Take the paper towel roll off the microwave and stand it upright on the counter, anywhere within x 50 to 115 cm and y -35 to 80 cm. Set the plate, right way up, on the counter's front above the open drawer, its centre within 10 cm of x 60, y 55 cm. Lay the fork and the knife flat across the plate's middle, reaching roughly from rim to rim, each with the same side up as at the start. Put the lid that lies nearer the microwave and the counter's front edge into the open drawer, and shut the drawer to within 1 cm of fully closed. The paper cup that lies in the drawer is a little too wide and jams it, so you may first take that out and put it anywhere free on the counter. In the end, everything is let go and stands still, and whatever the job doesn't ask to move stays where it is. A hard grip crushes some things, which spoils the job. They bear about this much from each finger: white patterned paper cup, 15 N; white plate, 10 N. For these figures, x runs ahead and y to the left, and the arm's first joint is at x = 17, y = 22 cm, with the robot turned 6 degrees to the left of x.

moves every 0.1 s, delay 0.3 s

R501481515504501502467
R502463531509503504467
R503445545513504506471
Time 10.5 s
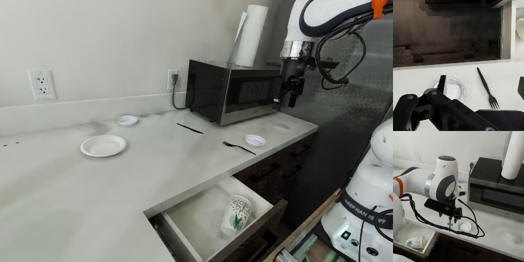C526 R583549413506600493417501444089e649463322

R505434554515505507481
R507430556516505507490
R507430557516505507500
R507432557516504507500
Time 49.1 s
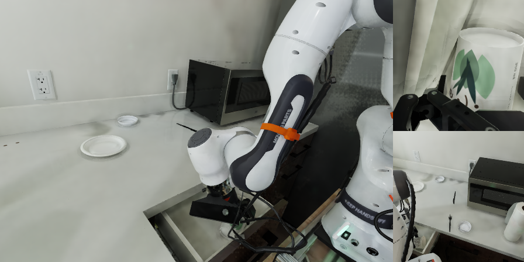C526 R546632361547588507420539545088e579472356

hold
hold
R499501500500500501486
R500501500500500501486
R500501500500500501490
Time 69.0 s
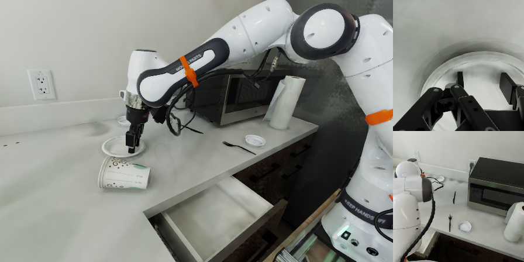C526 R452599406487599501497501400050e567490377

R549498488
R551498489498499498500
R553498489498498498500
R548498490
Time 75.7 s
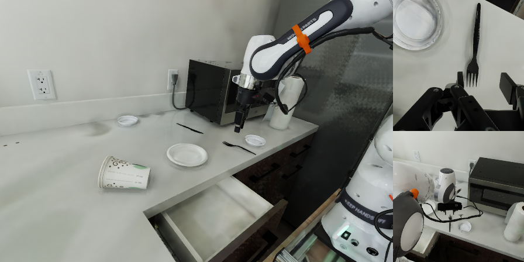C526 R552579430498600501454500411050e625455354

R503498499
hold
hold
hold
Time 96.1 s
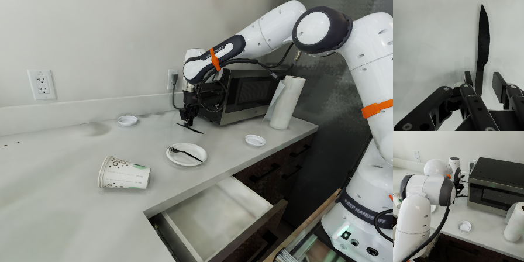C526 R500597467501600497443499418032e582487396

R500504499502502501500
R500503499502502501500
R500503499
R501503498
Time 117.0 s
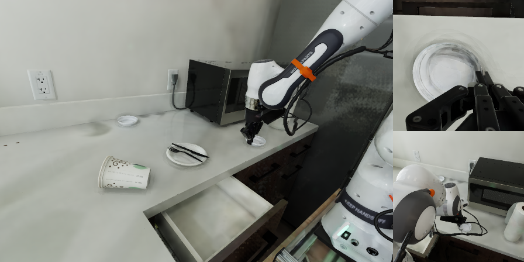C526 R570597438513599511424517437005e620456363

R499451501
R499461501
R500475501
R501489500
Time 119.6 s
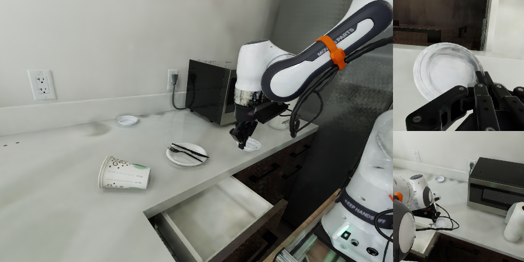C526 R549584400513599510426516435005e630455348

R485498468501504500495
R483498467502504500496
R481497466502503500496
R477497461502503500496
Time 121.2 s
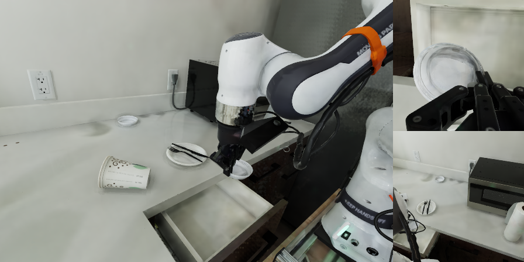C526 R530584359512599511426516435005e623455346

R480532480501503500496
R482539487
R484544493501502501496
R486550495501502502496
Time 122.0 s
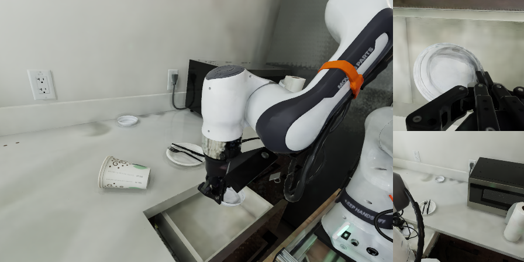C526 R525600349515598511425518436005e606458351

R490543498500502502496
R490543496499502502496
R489540495500502503496
R489538495500502503496
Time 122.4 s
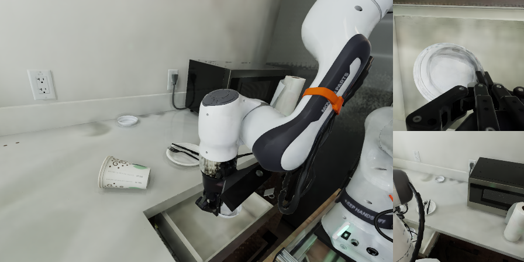C526 R525612349515598512425519436005e596462355

R490535495500502503496
R490529494500502502496
R490525495500502503496
R490521495500502503496
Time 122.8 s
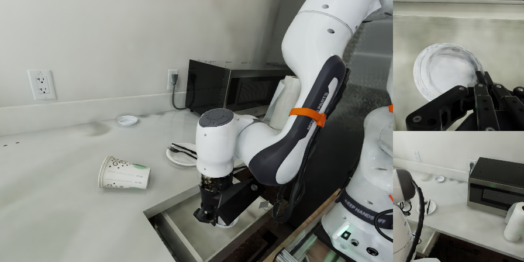C526 R525622349515598511425519436005e588466358

R490519495500502503496
R491517495500501503496
R491517495500501503496
R492517495500501503496
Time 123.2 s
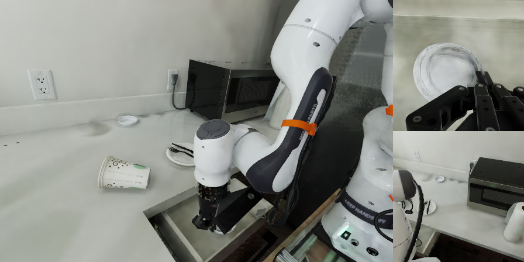C526 R525627349516598511425519437005e583469359

R492517495499502503496
R492514495499502503496
R492511495499502503496
R492508495500501503496
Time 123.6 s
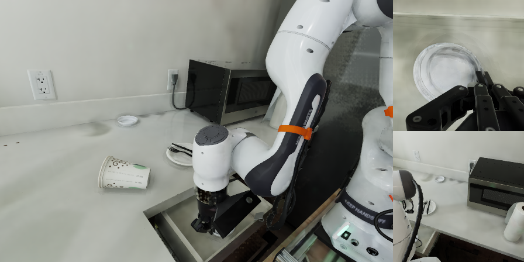C526 R524631350516598512425519437005e580471359

R492506494500501503496
R493506494500501503496
R493506494500502503496
R495505495
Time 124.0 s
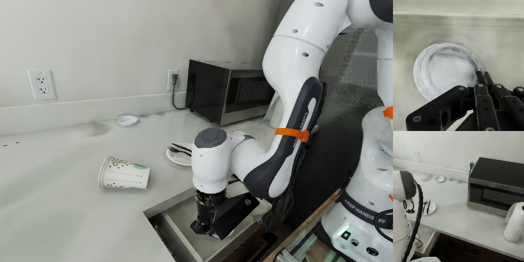C526 R524632350516598511425519437005e579473360

R497504497
R498502499
hold
hold
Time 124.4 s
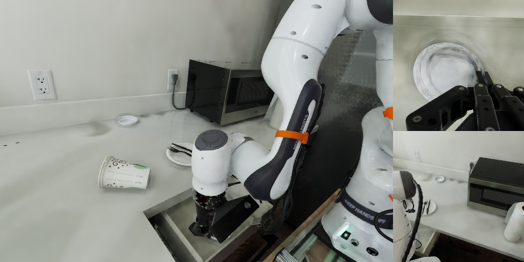C526 R523633348514598511424518437005e578473360

hold
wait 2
R501499500500499500526
R501499500500499500526
R501499500500499500523
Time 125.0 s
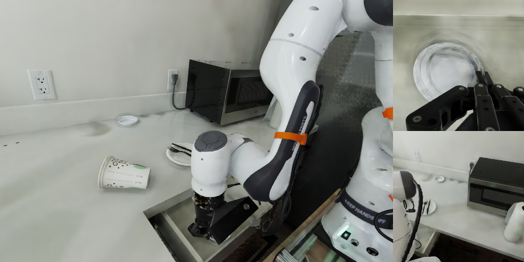C526 R522634348513599511423517438005e577474360

R501499500500500500514
R501499500500500500505
hold
hold
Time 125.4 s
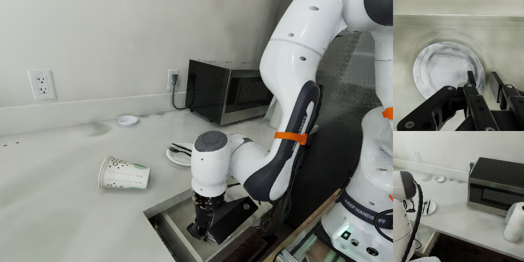C526 R522634348513599511424517438028e577474360

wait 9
R501484500
R501469500
R505447496
R510429494
R517419491
R522416488501498500500
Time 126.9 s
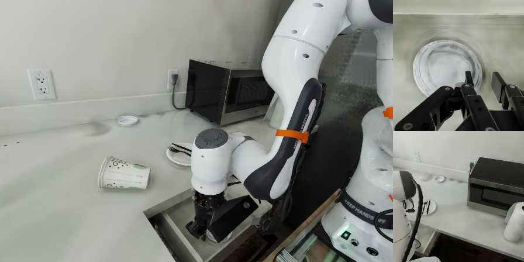C526 R521632348512599511423516438031e578473359

R529435480501498503500
R534455473501498505500
R538473468501498506500
R531486476500498504500
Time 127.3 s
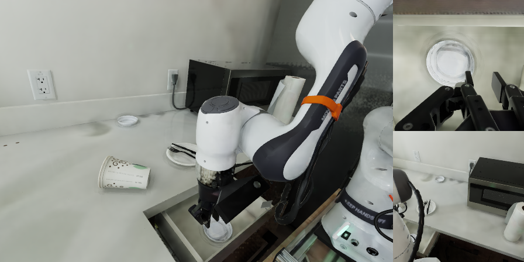C526 R521613344511599510422515439031e594463354

R526493473500499506500
R523497470499500508500
R524499463499501509500
R521499469499501507500
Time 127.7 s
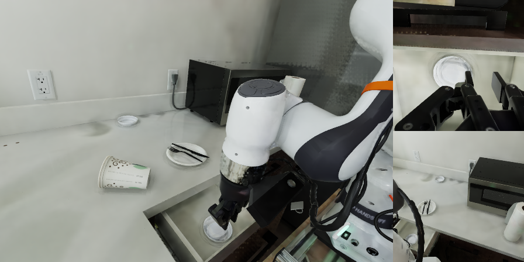C526 R530601334505599512424511436031e612457346

R519508472500501507500
R516518475500502507500
R513523479500501506500
R509534486499501504500
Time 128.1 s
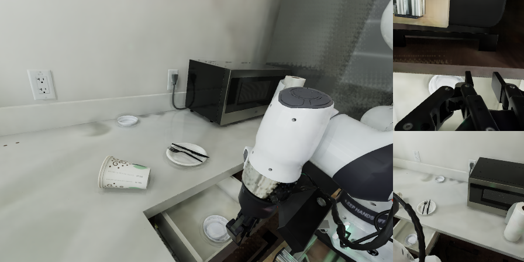C526 R536602325498599511424506436031e618456343

R503543492
R498541495497502499500
R493536498495503497500
R486529500495503497500
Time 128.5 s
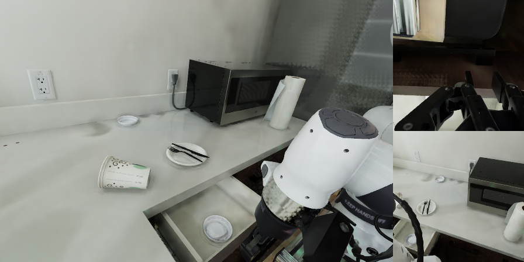C526 R541607319489598514424501435031e617456342

R480518503496502498500
R479512504497502499500
R479507505497501499500
R480505506
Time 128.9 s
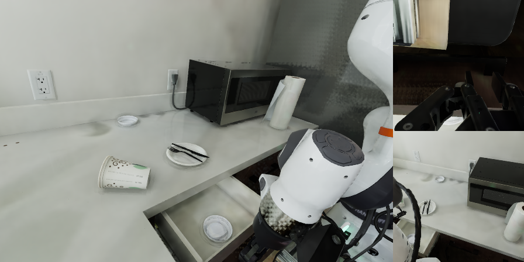C526 R542616321490599513424501435031e605459347

R478504511
R476504516
R468503527502499503500
R459503537505499506500
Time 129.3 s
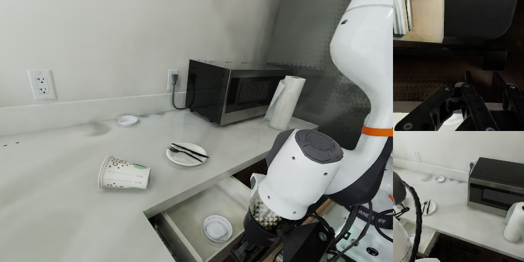C526 R538617323491599512422501437031e600460350

R461502534505500506500
R459502537507501506500
R459502538509502507500
R464502531509502506500
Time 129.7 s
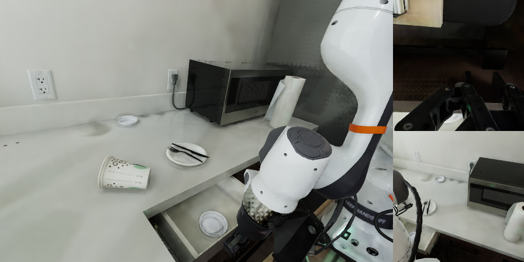C526 R534618329488598514424500435031e598461352

R461502535511502507500
R458502538512501508500
R462502534510501507500
R459501538511502508500
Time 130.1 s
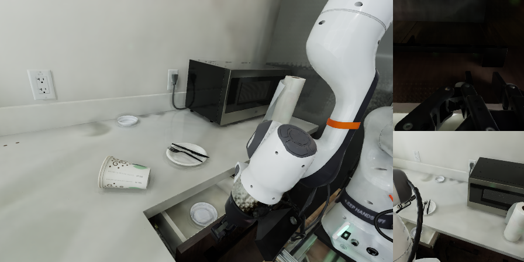C526 R527618337482596520424499436031e595462354

R456501540512502508500
R460501536511502508500
R462501534509501506500
R464501531507501505500
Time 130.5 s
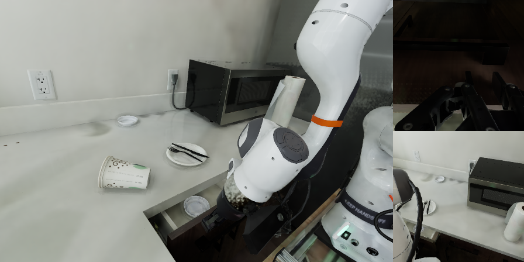C526 R520618345476593527424499435031e593463355

R466501528505501503500
R468501527504501503500
R472501521503501502500
R474501520503500502500
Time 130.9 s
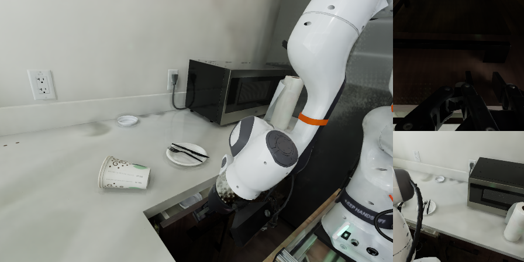C526 R514618352472590533423499436031e590465357

R475502519503500501500
R476502519
R478502518
R479502519
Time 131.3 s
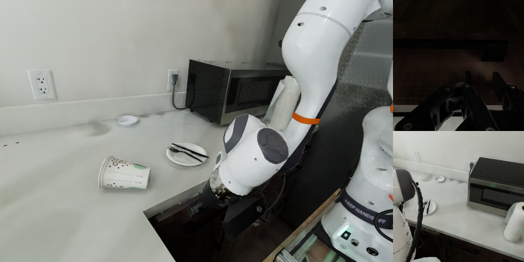C526 R511618356471589534423499437031e589466358

R479502519
R478502520
R478502521
R479502519
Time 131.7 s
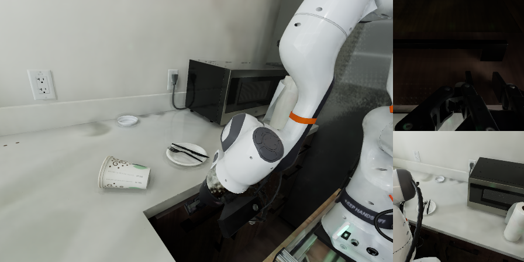C526 R509618358470589535422499437031e588466358

R481502517
R483502514
R484502513
R485502512
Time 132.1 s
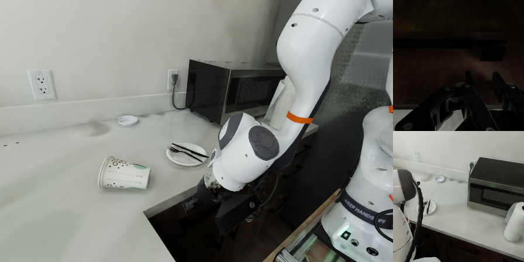C526 R507618359470589535422499437031e587467359

R486503511
R488503509
R490502507
R492501507
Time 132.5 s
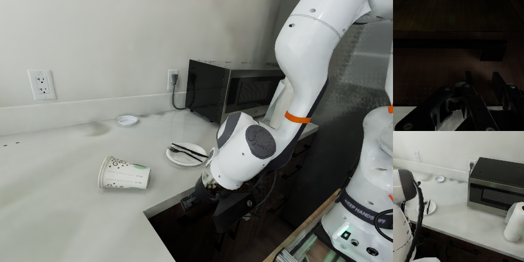C526 R506618361470589536422499437031e587467359

R492500507
R492500508
R492500508
R502499497
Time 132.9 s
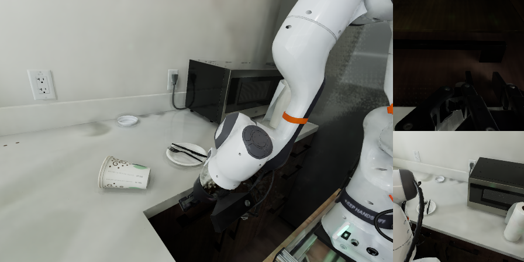C526 R505619361471589535423500437030e586468360

R512499486
R520492476501500501540
R529485467501500501540
R535480464501501501540
R544465460501502501540
R550453457502503501537
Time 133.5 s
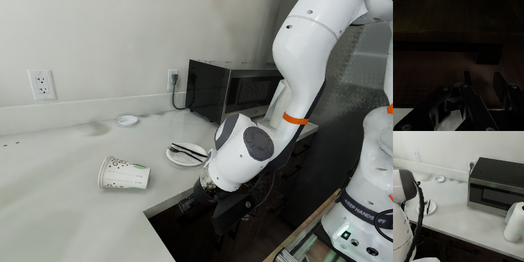C526 R506618358470589535424500435038e586467359

R543459469502502500528
R535470484503501500519
R528483498503501500510
R523494503503501499500
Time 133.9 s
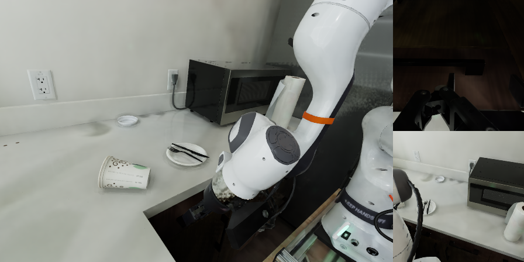C526 R512612346470589533423498436075e593463354

R519499502
R517500501
R514498499
R509497498
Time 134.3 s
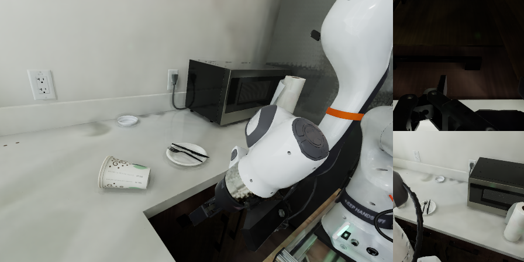C526 R516606344468588535424498436089e602459350

R505496498
R501497498
hold
hold
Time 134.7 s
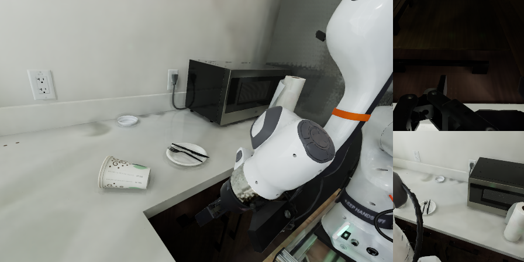C526 R519606344470588536423500436089e604459350

R498502500
R499502500
R499502500
R499502500
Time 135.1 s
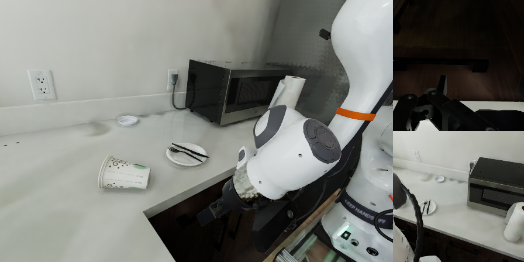C526 R520606344470588537423500436089e605458349

R498502500
R498502500
R498502500
R498502500
R498502500
R498502500
R498502500
R498501500
R498501500
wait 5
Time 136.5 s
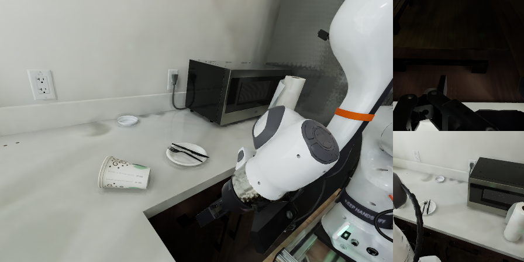C526 R519606344470588536423500436089e605458349

hold
hold
hold
hold
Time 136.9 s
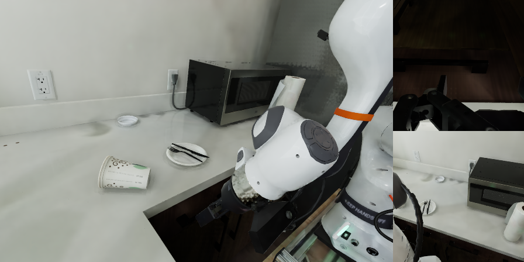C526 R519606344470588536423500436089e604458349

hold
hold
hold
hold
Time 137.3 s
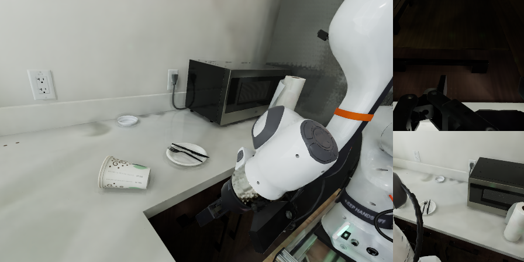C526 R519606344470588536423500436089e604458349

hold
hold
hold
hold
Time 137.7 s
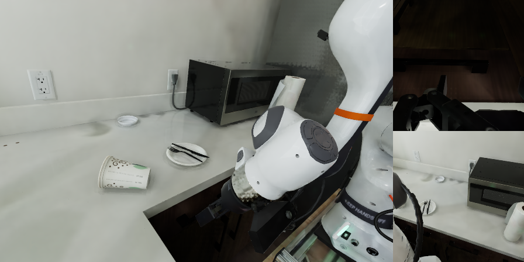C526 R519606344470588536423500436089e604458349

done
